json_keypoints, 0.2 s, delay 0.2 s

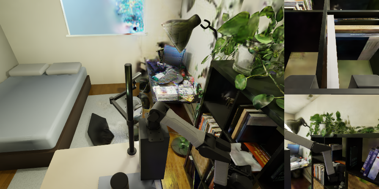R 519 -126 24, 63 78 -2, 2 1 100, 14. Camera -106 -556 838, 7 83 -56, 100 -9 0
{"arm": {"points": [444.0, -219.4, 25.8, 518.9, -126.0, 6.6, 519.4, -125.6, 40.6]}}

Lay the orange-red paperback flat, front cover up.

{"arm": {"points": [442.5, -218.4, 18.5, 519.4, -126.7, 5.3, 520.4, -126.8, 25.3]}}
